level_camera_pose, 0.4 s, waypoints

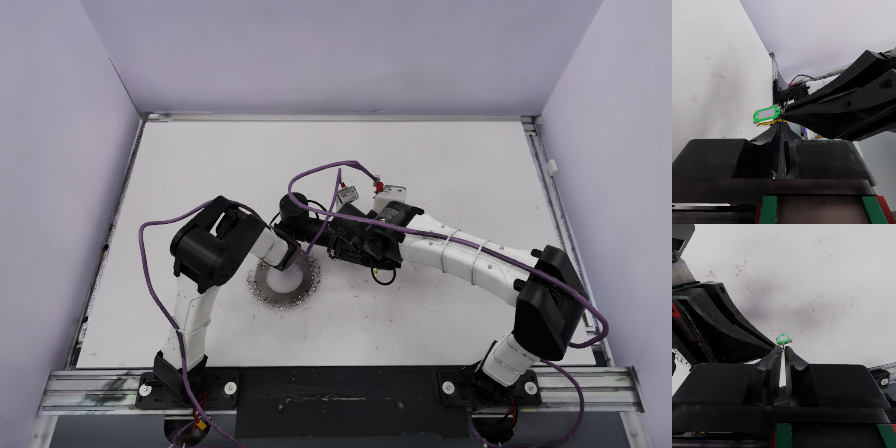R 95 814 412, 16 84 52, 98 -6 -20, 3. L 72 833 415, 97 2 -24, -7 -93 -35, 3. Camera 946, 0 86 52, 100 0 0
R524703353516584552598494480003 L518708354597502476493407465003

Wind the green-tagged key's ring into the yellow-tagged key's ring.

R524703353516584552598494480000 L518709354597502478490415448000
